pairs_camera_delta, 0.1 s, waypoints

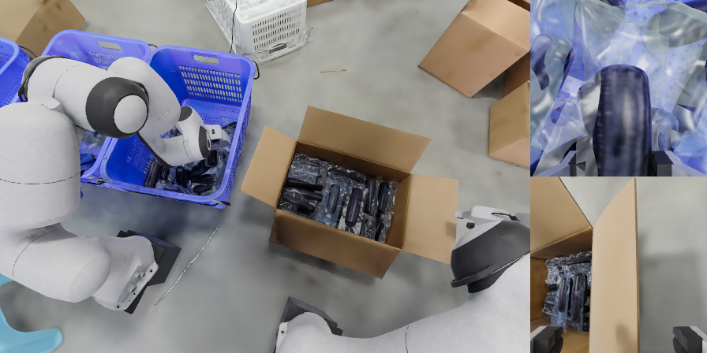R 618 137 744, -51 -3 86, 76 45 47, 78. L -236 -106 1046, 12 35 93, 97 -24 -3, 41. Camera 1036, 0 -33 -94

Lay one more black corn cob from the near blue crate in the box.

R: position x=+0 y=+0 z=+0 rotation rx=-0.4 ry=+0.3 rz=-0.1 | L: position x=-6 y=-14 z=-47 rotation rx=+0.1 ry=+0.1 rz=+0.1 grip=-7
